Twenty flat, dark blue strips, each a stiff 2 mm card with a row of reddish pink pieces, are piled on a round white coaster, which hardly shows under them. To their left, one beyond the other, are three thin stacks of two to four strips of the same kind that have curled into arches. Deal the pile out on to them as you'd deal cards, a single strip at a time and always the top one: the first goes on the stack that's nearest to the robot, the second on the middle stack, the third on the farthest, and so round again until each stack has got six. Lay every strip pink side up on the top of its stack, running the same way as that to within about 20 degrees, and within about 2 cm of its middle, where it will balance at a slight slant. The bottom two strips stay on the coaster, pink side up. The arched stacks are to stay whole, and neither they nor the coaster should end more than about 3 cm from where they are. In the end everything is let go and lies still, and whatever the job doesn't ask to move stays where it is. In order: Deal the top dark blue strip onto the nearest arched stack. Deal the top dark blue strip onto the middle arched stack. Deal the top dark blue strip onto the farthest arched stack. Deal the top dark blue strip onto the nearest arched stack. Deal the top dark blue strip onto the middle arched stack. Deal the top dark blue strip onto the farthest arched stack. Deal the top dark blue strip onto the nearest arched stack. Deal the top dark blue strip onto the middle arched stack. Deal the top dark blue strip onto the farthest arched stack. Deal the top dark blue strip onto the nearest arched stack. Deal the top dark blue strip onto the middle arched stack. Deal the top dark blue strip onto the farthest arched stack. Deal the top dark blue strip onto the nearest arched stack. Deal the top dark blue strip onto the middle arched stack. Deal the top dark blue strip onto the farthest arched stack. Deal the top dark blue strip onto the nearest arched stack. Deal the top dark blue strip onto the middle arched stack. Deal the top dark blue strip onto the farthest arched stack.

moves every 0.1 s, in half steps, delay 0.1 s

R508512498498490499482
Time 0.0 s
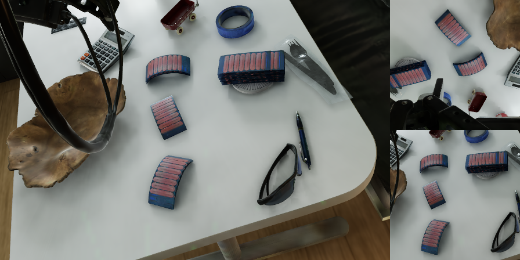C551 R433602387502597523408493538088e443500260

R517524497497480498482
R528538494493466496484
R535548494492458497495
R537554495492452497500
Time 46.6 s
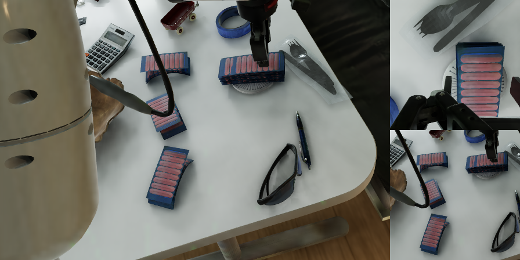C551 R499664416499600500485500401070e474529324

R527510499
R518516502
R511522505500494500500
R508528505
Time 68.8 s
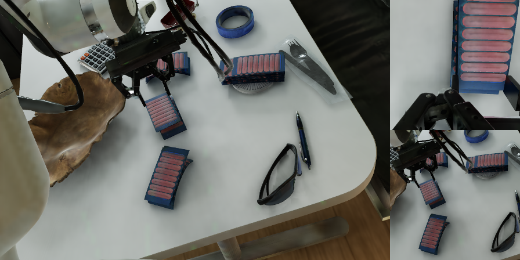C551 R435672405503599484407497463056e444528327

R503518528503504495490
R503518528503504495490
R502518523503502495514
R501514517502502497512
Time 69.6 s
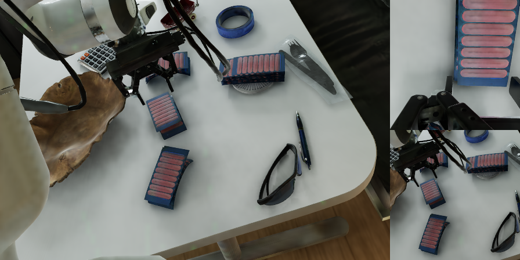C551 R434675409505599485406500465068e442532330

R503494495
R503496495
R503496495
R503496495
R503496495
R503496495
R503496495
R503496495
R503496495
R501496496
R499496494
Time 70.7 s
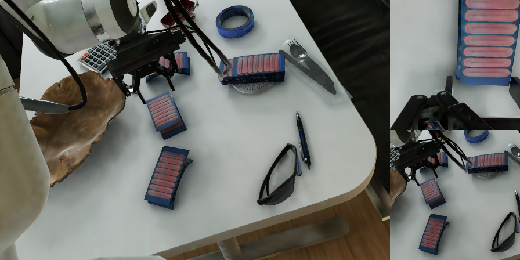C551 R435675409505599486406500465068e442531330

R499498494
R498498496
R498500496
hold
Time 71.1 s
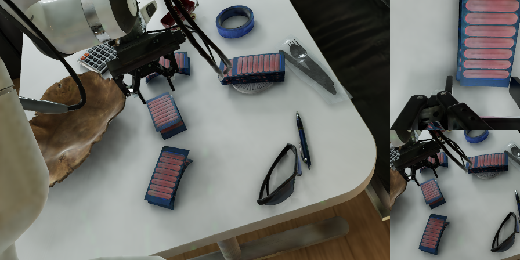C551 R435674408505599485406500465068e443531329

hold
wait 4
R501484503
R501468506502496501500
R527450510502482501500
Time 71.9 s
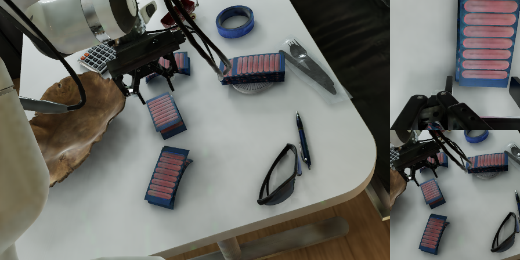C551 R435674408505599486406500465068e443530329

R551440510502470504500
R577452507502462504500
R593468504502458504500
R579484499502466504500
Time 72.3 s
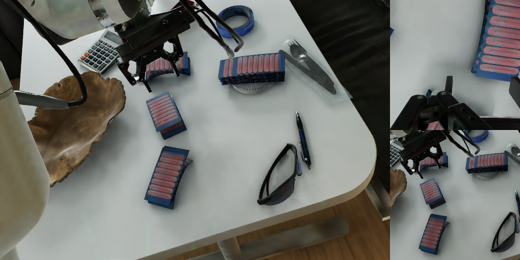C551 R442666411506599488413499451068e446527326

R575496499502464504500
R574500503504462505500
R562502505504466505500
R569502507506466506500
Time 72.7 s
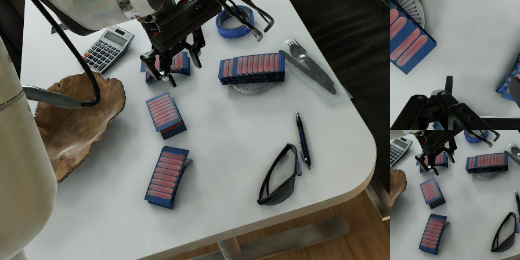C551 R456665411506599489423498436068e452525325

R576500509506462506500
R567500511507466504500
R572500511507466504500
R576500512507464504500
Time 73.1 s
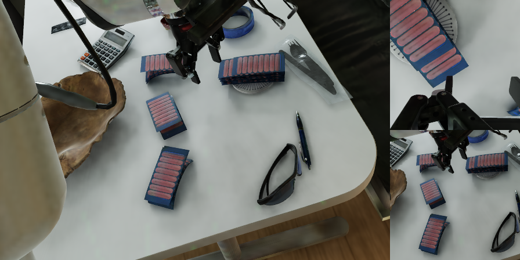C551 R468665411505600492436497424068e458525324

R564500511507468504500
R572502514507466504500
R577502514507462504500
R567504515505466503500
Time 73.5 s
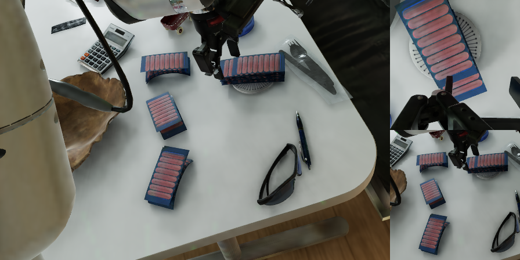C551 R479664411504600494450497413068e464525323

R573506519506466506500
R577506524506462506500
R570508529507468504500
R567516529507470504500
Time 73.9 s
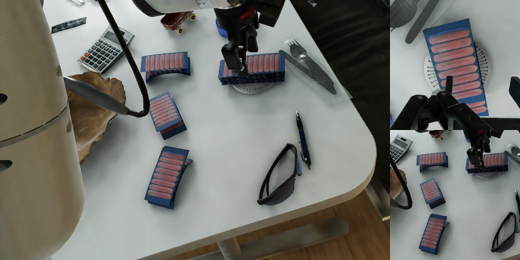C551 R491663411503600496467497406068e469525322

R558524528504472505500
R551528531504474505500
R544528531505478503500
R535526530505484503500
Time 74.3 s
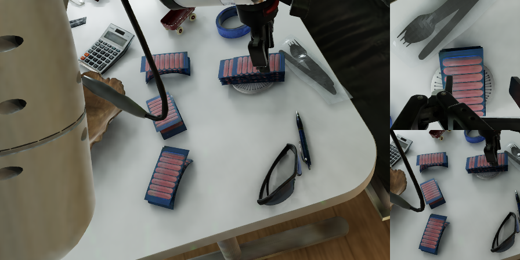C551 R500663411501600498480498402068e474526321

R525530528503490502500
R517532528503494502500
R513534528503496502500
R510536528
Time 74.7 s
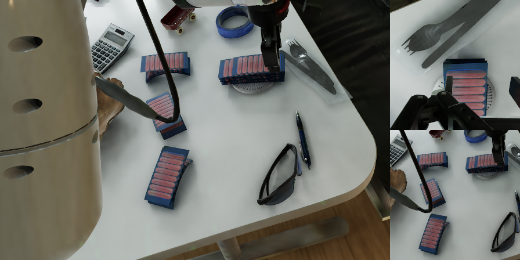C551 R503665411501600498486499401068e477528322

R511536527503496502500
R511536527
R511532527
R510526525
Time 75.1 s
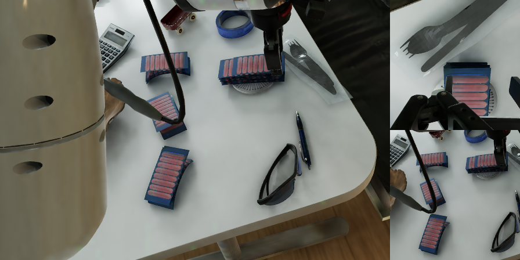C551 R504668411500600498487498401068e478530323

R508520524
R507518526
R505516525
R506518523
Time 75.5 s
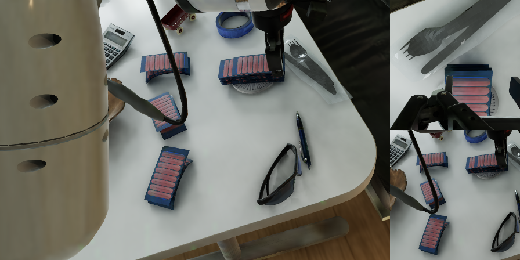C551 R504668412500600498488498401068e478531324

R506518520
R505514515
R502508508
hold
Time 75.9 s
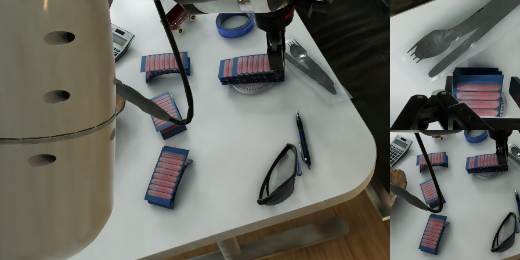C551 R505671414500600500488500401068e479533325

hold
R499494497
R498494496
R498496496
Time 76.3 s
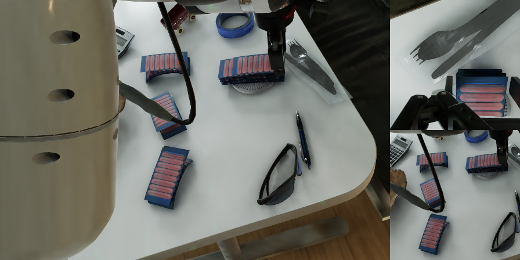C551 R505671415500600500488500401068e479534325

R498496496
R498496496
R499496494
R499496494
R499496494
R499496494500500500495
R499496494500500500495
R499496494500500500478
R497498493500500500482
R499500494500500500485
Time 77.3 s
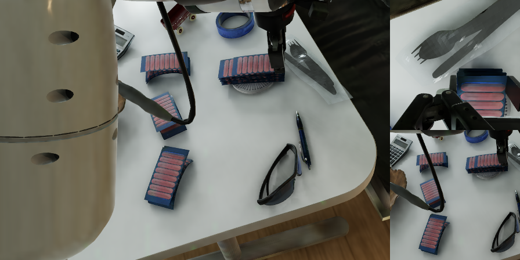C551 R505671415500600500488500401058e479533325

R499500494500500500489
R499494497500500500489
R500486500500500500489
R500476500
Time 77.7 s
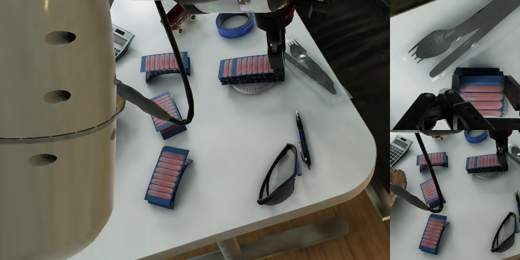C551 R505670415500600500488500401056e479533325

R500468500
R498470499
R497474498
R495484497
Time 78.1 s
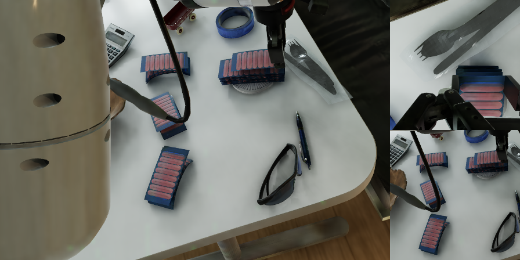C551 R506666415501600501488501401056e478531324

R495494497
R495498497
R495500497
R495500497
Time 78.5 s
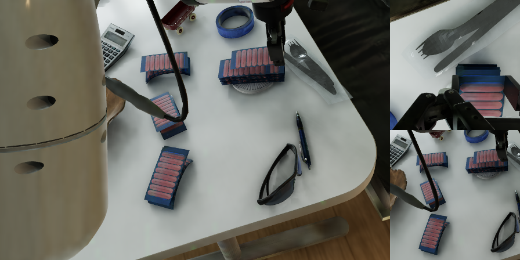C551 R506665415501600501488501401056e478530323

R495500497
hold
hold
hold
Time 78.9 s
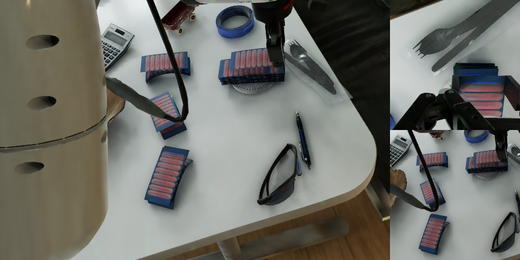C551 R505665414500600500488500401056e478530323

hold
hold
hold
hold
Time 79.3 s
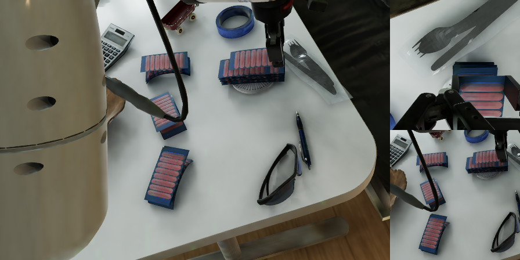C551 R505665414500600500488500401056e478530323

hold
R487498508
R472498513499498502490
R446496524501496503490
R425496530499496504490
R424496532499496504490
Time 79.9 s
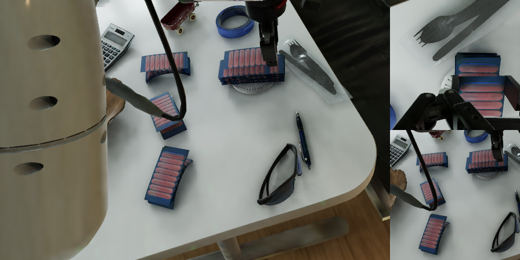C551 R500665416498600500490500401056e477530323

R420498534499496504490
R419500536499498504490
R418502537499498504490
R414506539499498504490
